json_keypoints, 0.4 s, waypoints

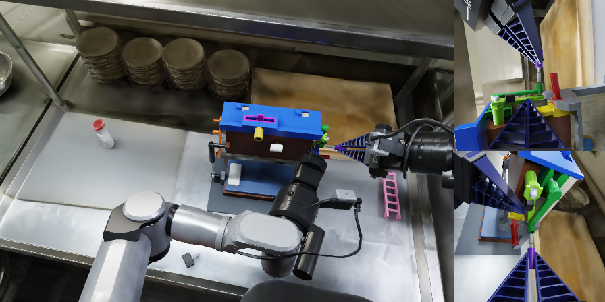R 545 -149 185, 25 80 -55, 92 -1 40, 11. L 519 -86 206, 94 -30 -18, -18 5 -98, 0. Camera 95 54 851, 50 10 -86, 19 -98 0
{"right": {"points": [514.7, -244.6, 250.8, 530.7, -149.0, 178.5, 559.1, -149.3, 190.9]}, "left": {"points": [407.0, -50.3, 228.2, 517.7, -85.5, 196.3, 521.2, -86.6, 216.0]}}

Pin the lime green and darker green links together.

{"right": {"points": [516.6, -241.3, 250.0, 536.4, -145.8, 179.5, 554.7, -145.7, 187.5]}, "left": {"points": [406.3, -50.5, 227.8, 517.0, -85.7, 196.1, 520.5, -86.7, 215.8]}}
